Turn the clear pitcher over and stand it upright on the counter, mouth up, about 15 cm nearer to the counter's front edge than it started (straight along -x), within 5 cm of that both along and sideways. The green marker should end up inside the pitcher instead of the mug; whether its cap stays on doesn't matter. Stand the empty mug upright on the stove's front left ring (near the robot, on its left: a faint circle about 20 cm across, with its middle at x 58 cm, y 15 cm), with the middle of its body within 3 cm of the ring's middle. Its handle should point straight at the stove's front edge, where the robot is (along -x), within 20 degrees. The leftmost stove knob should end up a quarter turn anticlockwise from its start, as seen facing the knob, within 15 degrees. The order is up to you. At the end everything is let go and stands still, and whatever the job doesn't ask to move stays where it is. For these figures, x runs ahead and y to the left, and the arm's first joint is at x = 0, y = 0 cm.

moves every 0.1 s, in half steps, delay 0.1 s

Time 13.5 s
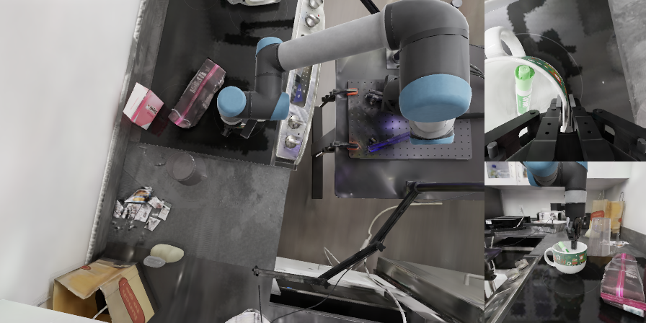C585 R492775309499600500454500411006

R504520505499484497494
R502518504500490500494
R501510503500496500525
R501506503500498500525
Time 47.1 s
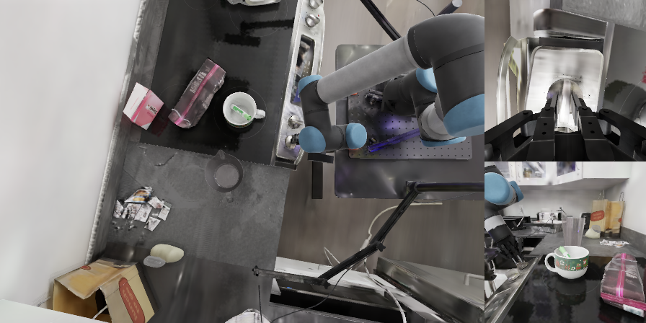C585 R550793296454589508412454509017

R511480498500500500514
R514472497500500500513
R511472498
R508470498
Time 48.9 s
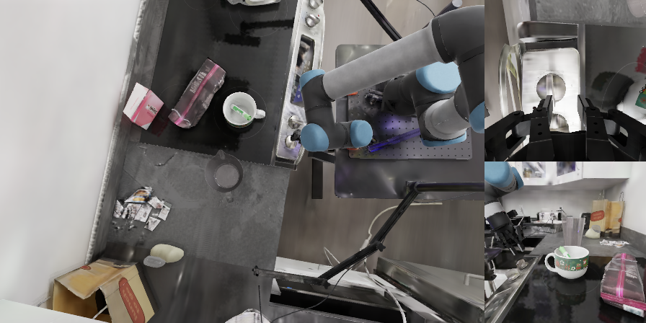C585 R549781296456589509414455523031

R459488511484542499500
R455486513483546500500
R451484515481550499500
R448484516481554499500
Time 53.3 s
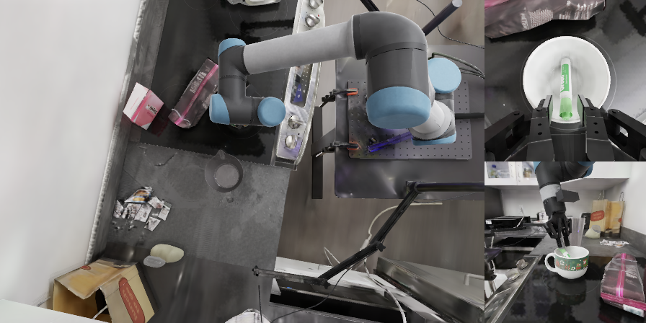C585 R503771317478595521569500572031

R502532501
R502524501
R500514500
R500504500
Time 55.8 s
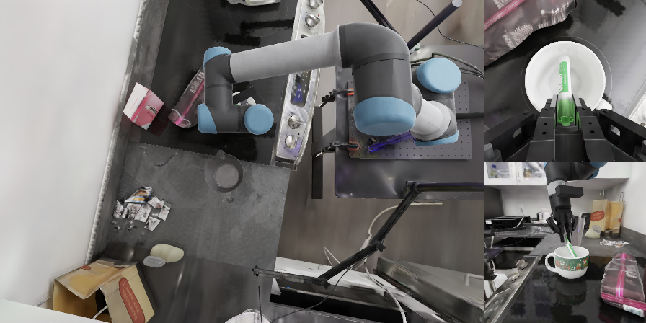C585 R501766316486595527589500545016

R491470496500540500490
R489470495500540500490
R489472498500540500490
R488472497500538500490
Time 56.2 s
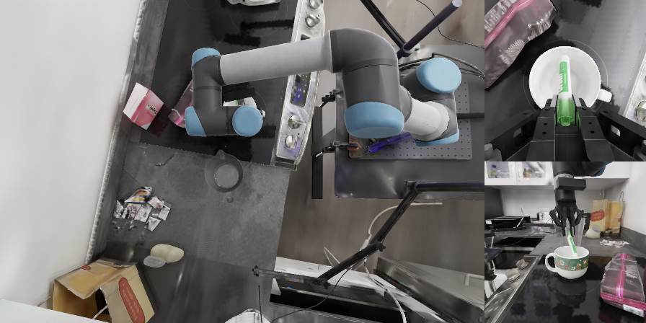C585 R498760315495595530598500518016

R494482498500524500490
R497492498500510500490
hold
hold
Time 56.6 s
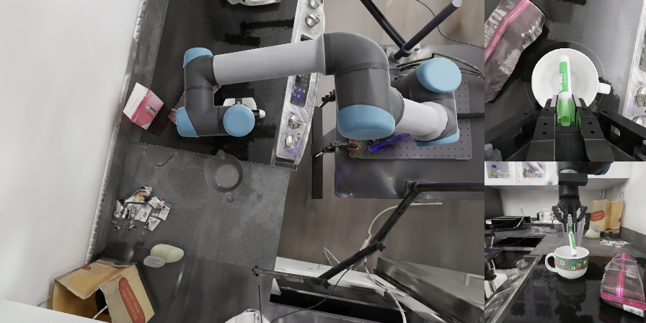C585 R497757315499595530600500504016

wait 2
R499496494499502502490
R493486478488508507490
R484468456473518511490
R477446431460526516490
R472424416450534517490
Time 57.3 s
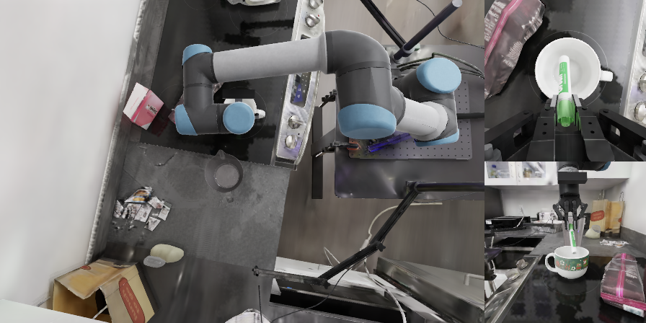C585 R496755310497598521600504497016

R469406407446536516490
R468388404441536516490
R473376404441534513490
R480372412443532510490
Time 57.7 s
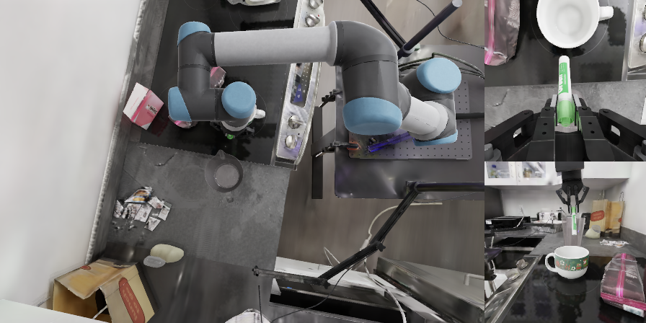C585 R490739292488599487596508473016

R487382426451526505490
R492402444461518505490
R496432466476510503490
R499464487489506502490
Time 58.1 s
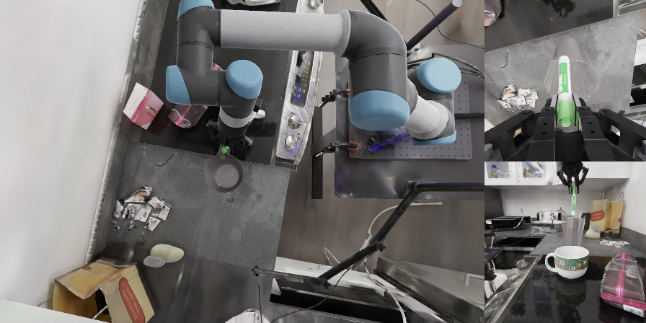C585 R488720279481590461590500457016

R500484500
R501492503
R500492500
R500494500
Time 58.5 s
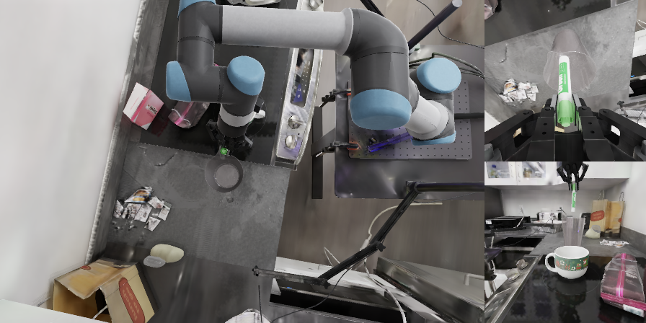C585 R488717278480589459589499455016

R500494500
R500496500
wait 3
R497506491
R493512481
R492518476503500499490
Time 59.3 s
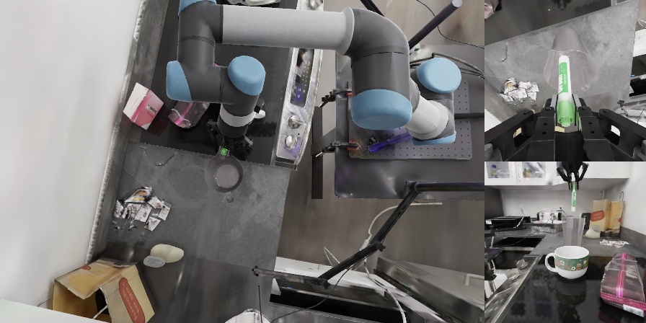C585 R487717278480589459589500455016

R492522473
R492524473
R492524473502500497490
R494526474
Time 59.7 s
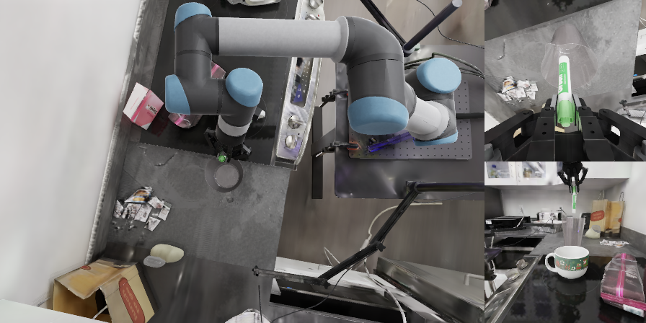C585 R486719273480589460589500455016

R494528474
R492528476503498499490
R493530478
R495532479504500498490
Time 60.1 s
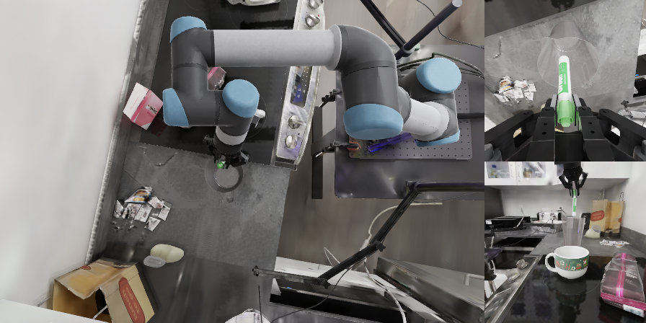C585 R485723269480590461590500455016

R496534481
R495534482503500495490
R496536485
R496538488
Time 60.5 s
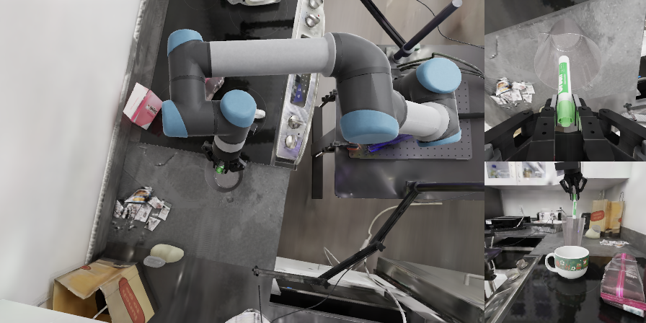C585 R484727266481591463589500455016

R498540489504500498490
R500540490
R500542490
R500542493502500497490
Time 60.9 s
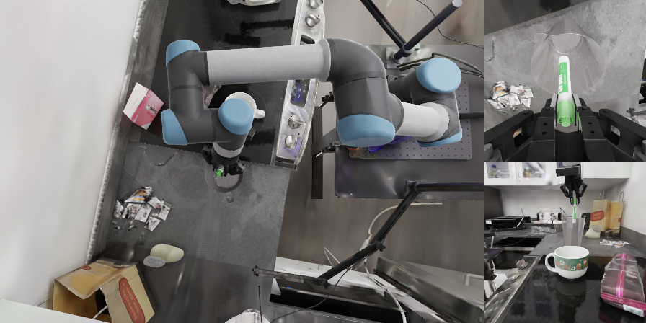C585 R483733264482592464589500455016

R498542492505500496490
R500542493505498496490
R500542490
R501542491502500497490
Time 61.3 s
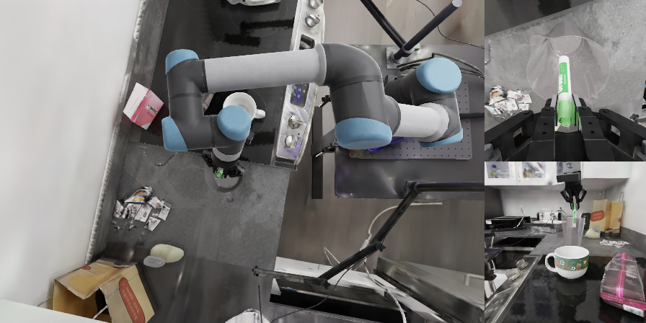C585 R483738263483592466590500455016

R500542490
R500542493504500498490
R500542493
R501542491505498496490
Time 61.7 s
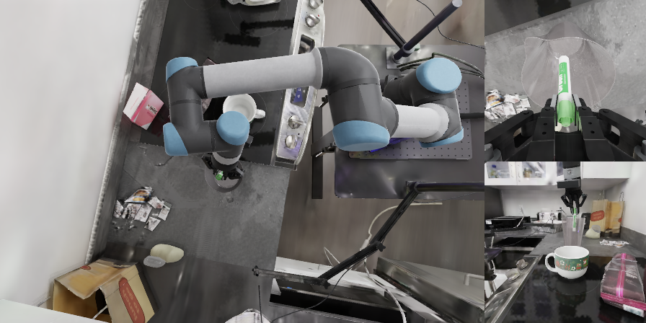C585 R482744262483593467589501455016

R501542491
R500544490
R500542493
R500544493
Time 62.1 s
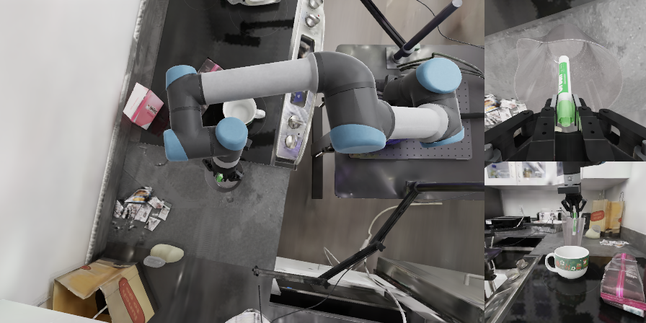C585 R482750261484594468590500456016

R502542494
R500544493
R500544493
R502544494
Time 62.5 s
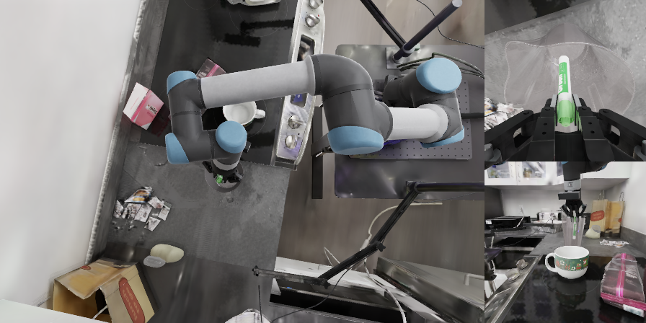C585 R482755260484594468590500456016

R502540494
R502536494
R501534496
R502526497502500497514
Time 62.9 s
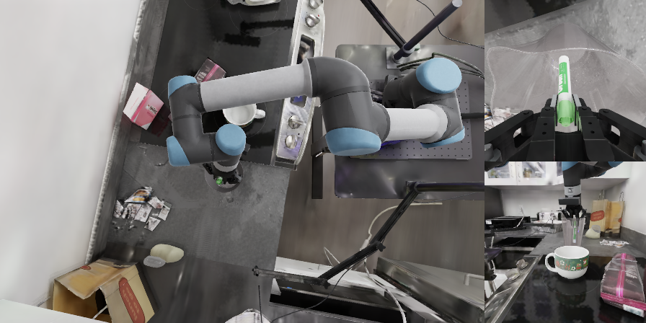C585 R481761259484594468590500456016

R504518498502500497509
R504512498501500498509
R503510499
R501508498
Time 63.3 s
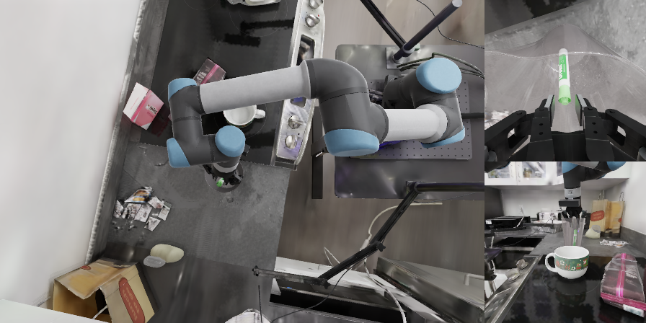C585 R481763259485594469590500456026

R501506498
R501504498
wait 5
R502490501
R502480504
R502470504
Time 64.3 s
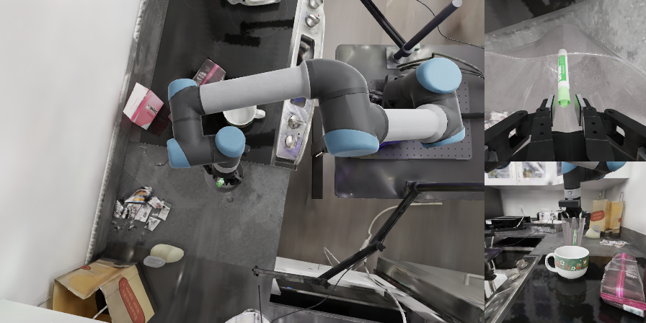C585 R482763259485594469590500456025

R501464506
R500460507
R500460507
R498460506
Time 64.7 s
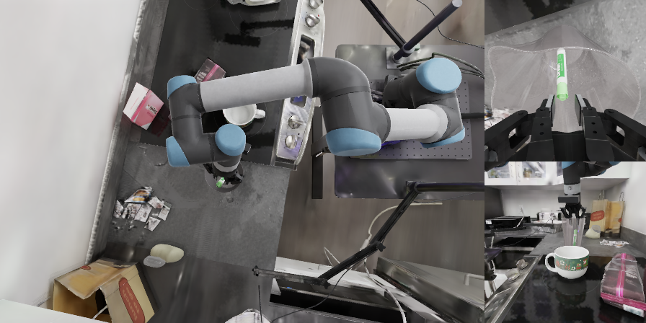C585 R482758259486594469590499456025

R498458506
R500456507
R500456507
R500458507
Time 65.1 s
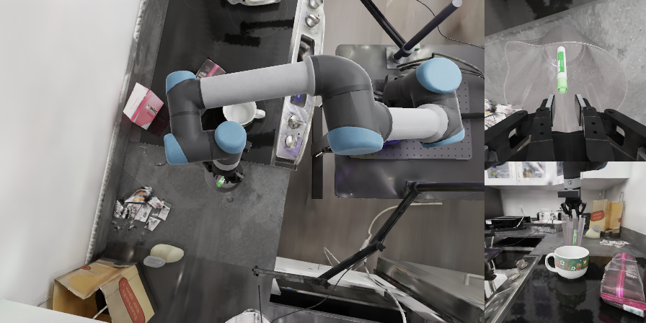C585 R483752260486594469590499456025

R498458506
R500458507
R502458508
R506462509499500502540
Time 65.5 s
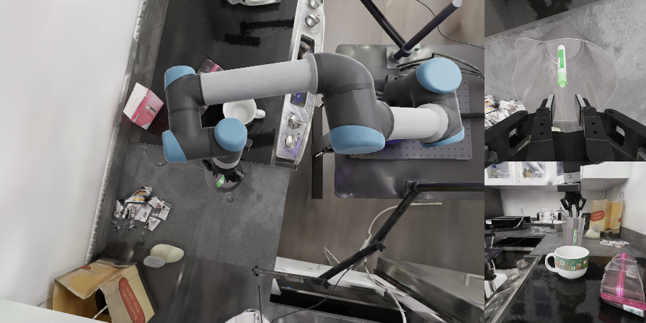C585 R483747261486594469590499456025

R508462510499500502540
R511464512499500502540
R514466515501500503540
R519468515502500501533
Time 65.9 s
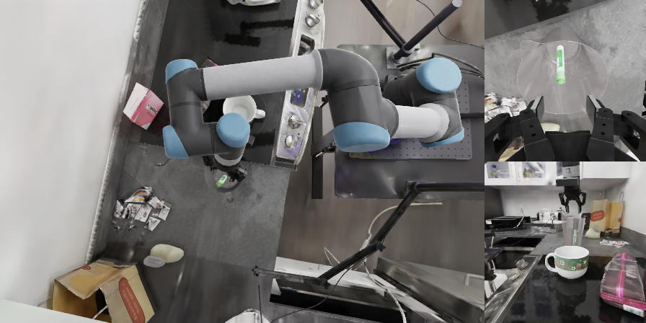C585 R485742262486594469590499456058

R519470515500500500521
R512478511499500502508
R503486507
R498490503
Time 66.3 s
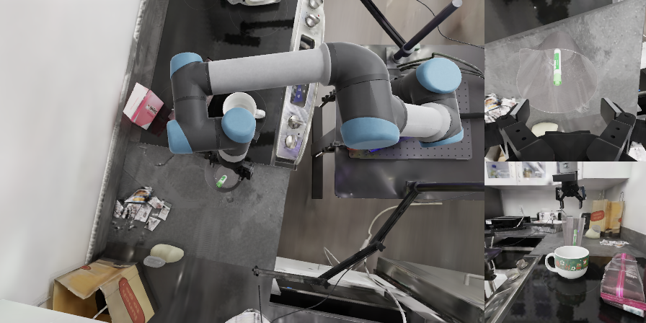C585 R488739264486594469590499456085

R499490502
R501494503
R499492502
R499494502
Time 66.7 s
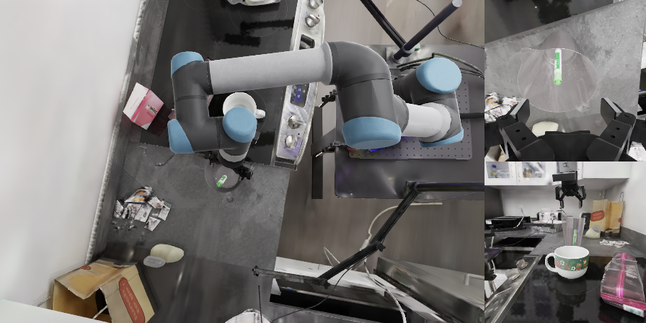C585 R488738264485594469590500456085

R500496500
hold
hold
hold
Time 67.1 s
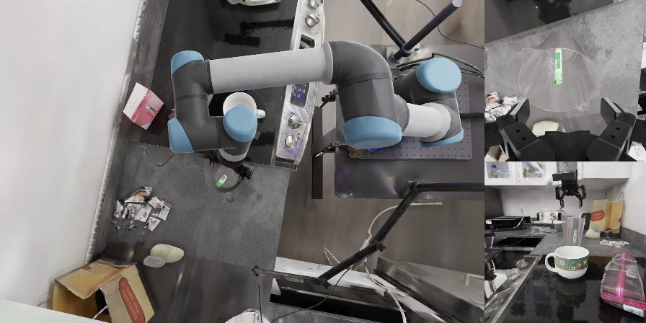C585 R488738265485594469590500456085

hold
hold
hold
hold
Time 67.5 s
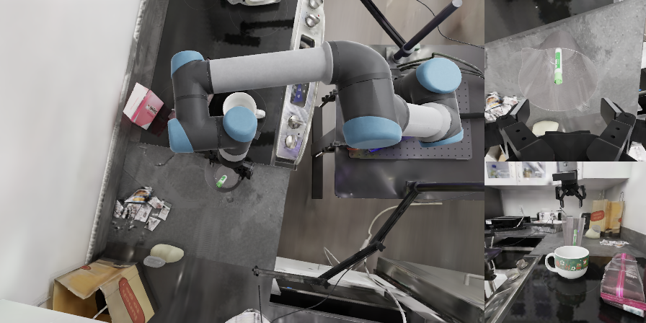C585 R488738264485594469590500456085

hold
hold
hold
hold
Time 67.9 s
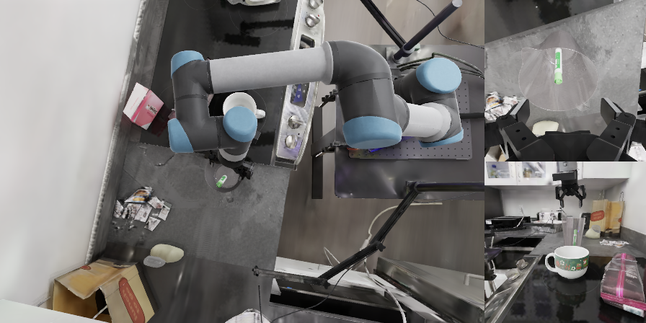C585 R488738264485594469590500456085

hold
hold
hold
hold
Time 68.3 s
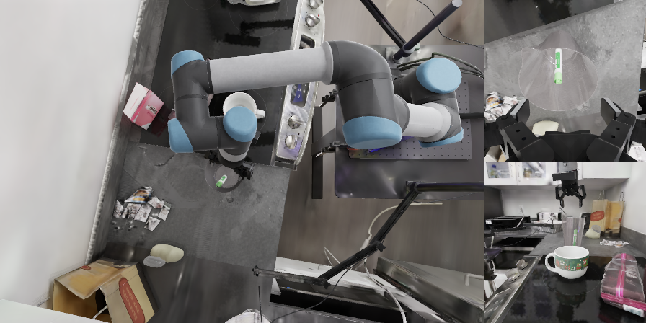C585 R488738264485594469590500456085

done
